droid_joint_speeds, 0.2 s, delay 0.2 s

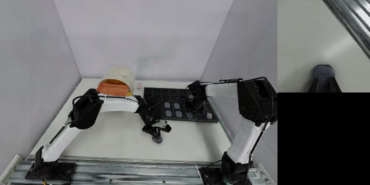R joints 10 106 66 -39 3 12, 359 -340 38, 18 -1 -98, 4 100 0, 48. L joints -60 139 111 -43 35 56, 184 -107 42, -37 -51 -78, -84 55 4, 21. Camera -174 2 672, 75 1 -66, 2 -100 2

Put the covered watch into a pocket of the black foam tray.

[-0.01, -0.14, 0.19, -0.36, -0.01, -0.04, 0.50, 0.01, 0.04, -0.04, 0.13, 0.03, 0.07, 0.80]
